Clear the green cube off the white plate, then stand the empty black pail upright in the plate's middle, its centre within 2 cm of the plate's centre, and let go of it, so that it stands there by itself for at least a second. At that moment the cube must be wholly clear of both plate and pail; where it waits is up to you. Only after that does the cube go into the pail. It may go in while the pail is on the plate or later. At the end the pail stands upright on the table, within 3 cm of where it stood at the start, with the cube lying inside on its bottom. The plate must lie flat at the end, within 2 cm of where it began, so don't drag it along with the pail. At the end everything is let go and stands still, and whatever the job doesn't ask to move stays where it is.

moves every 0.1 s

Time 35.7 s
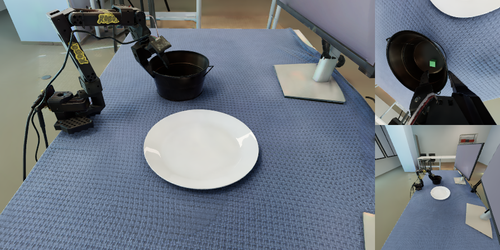C539 R478578404520597511423522440041

R490507493497500505500
R492509494496500505500
R493509495496501506500
R494508496496501505500
R494509496496500505500
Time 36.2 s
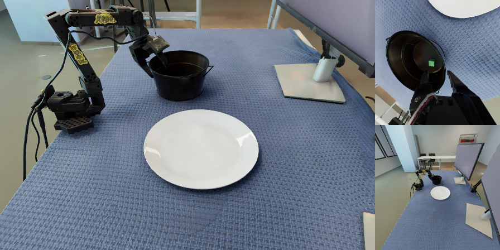C539 R478578403520597511423522440041

R494509496496500505500
R495506496497500504500
R497505498498500503500
R498503499
R499502499
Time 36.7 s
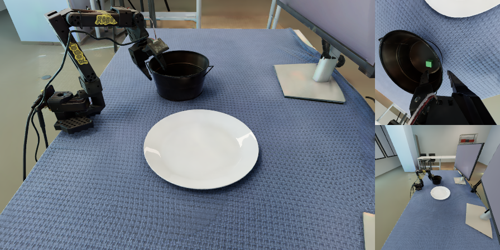C539 R476580402517598509422518440041

hold
hold
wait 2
R498491498
R495482497501500499500
R494472497503500496500
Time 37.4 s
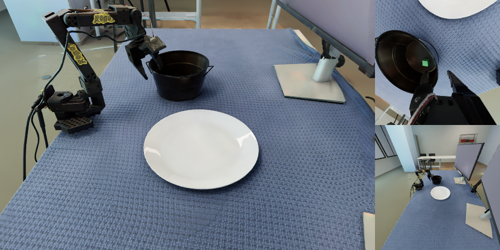C539 R474577400513599506422514439041

R495464497504500494500
R496467498504500495500
R496472498503500495500
R498483499503500496500
R501492501502500497500
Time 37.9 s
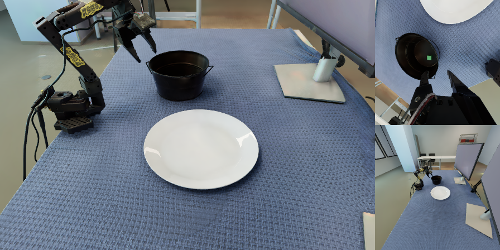C539 R471565399518598509423520440041

R501496501
R501497500
R501497500
R501497501
R500498500
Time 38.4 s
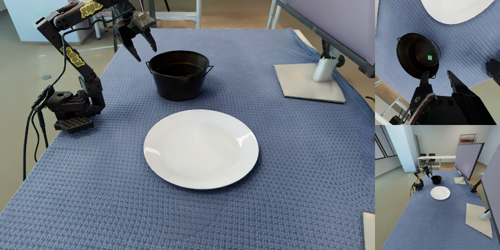C539 R472565399519598510423521440041

hold
hold
hold
hold
hold
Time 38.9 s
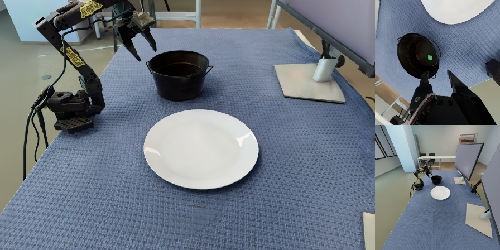C539 R471564399519598510423521440041

hold
hold
hold
hold
hold
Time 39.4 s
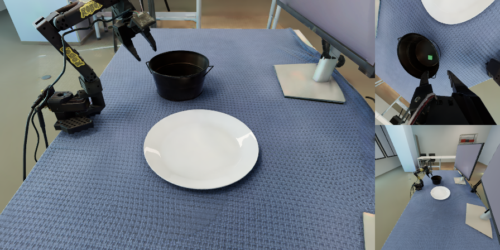C539 R471564399519598510423521440041

hold
hold
hold
hold
hold
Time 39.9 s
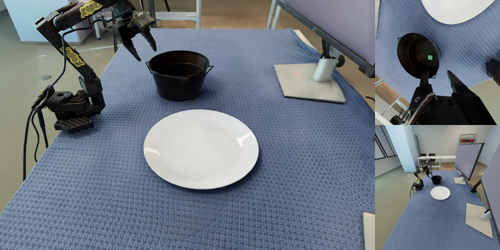C539 R471564399519598510423521440041

done
